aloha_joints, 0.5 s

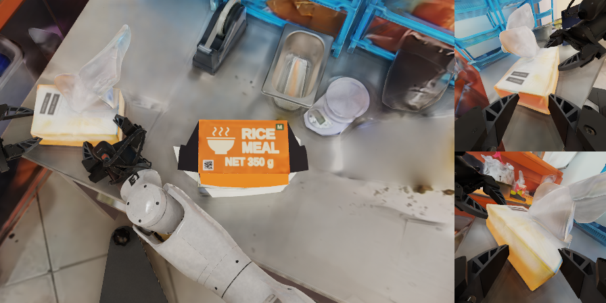R joints 113 98 -149 -65 0 17 -8, 462 280 33, 68 67 -32, 74 -61 29, 70. L joints 70 -25 -53 -50 -45 -34 -62, 450 417 45, 56 -70 -44, -83 -49 -28, 55. Camera 110 -39 1028, 33 5 -94, 14 -99 0
[1.217, -0.438, -0.924, -0.881, -0.789, -0.591, -1.088, 0.61, 1.973, 1.719, -2.599, -1.136, 0.007, 0.296, -0.139, 0.78]

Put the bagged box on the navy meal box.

[1.311, -0.298, -0.946, -1.101, -0.854, -0.523, -1.005, 0.60, 1.964, 1.659, -2.591, -1.331, 0.017, 0.424, -0.113, 0.76]
